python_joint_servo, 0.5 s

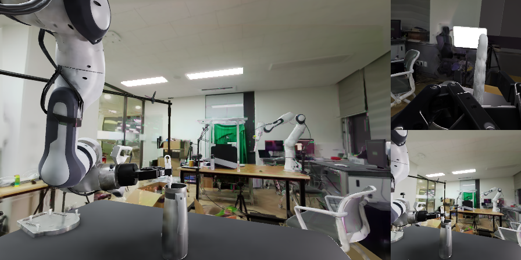R joints 11 36 18 -125 -99 78 -25, 570 -1 290, 51 -86 9, -86 -51 4, 49. Camera 83 -318 386, 91 41 9, 41 -91 1
arm.servo_j([0.192, 0.634, 0.320, -2.179, -1.725, 1.364, -0.430])
arm.gripper.move(0.049)

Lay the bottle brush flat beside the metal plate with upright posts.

arm.servo_j([0.194, 0.648, 0.320, -2.163, -1.719, 1.352, -0.433])
arm.gripper.move(0.000)
